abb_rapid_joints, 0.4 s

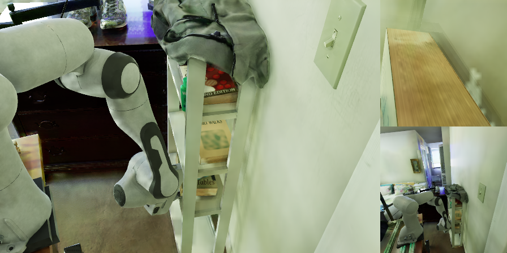R joints 38 101 -8 -81 -160 123 -37, 459 202 -359, 82 21 -53, -51 -14 -85, 55. Camera 174 -517 622, 30 69 -66, 92 -40 0
MoveAbsJ [38.3,100.5,-7.8,-80.7,-159.6,123.5,-36.9], vmax, fine, tool0;
g_MoveTo 55.4;

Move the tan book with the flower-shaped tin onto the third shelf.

MoveAbsJ [37.4,100.5,-7.1,-81.4,-160.1,123.1,-37.8], vmax, fine, tool0;
g_MoveTo 59.3;
